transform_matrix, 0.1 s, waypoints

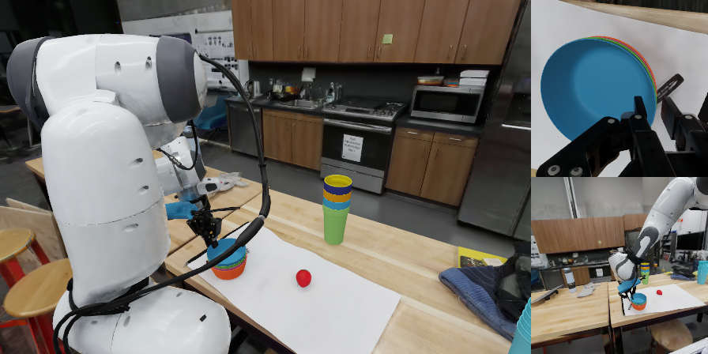R 378 232 81, -1 -26 -96, 1 96 -26, 22. Camera -135 -297 647, 77 48 -43, 51 -86 -4
matrix: -1.000 0.007 -0.007 0.378 0.009 0.964 -0.265 0.232 0.005 -0.265 -0.964 0.081; gripper: 0.022

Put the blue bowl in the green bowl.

matrix: -1.000 0.007 -0.007 0.374 0.009 0.965 -0.261 0.240 0.005 -0.261 -0.965 0.142; gripper: 0.064
